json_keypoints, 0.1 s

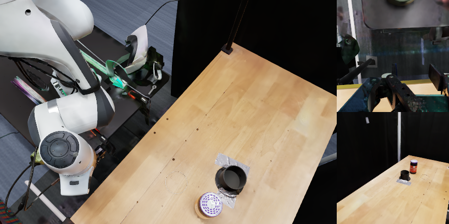R 281 -192 73, -21 0 -98, 1 100 0, 51. Camera 593 -157 807, -31 36 -88, 75 66 1
{"arm": {"points": [305.8, -191.5, 190.6, 280.4, -227.0, 73.4, 281.1, -156.3, 73.1]}}

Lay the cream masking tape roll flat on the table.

{"arm": {"points": [259.4, -210.0, 188.2, 233.1, -244.0, 71.1, 233.7, -175.7, 71.1]}}
